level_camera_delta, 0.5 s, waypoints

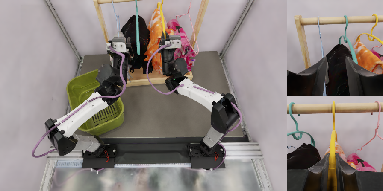R 78 504 619, -5 -52 85, 100 4 9, 11. L -103 455 532, 5 -41 91, 100 0 -5, 37. Camera 973, -3 87 49, 100 4 0

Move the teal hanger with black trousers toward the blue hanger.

R500500501500500500527 L500500500500500500501
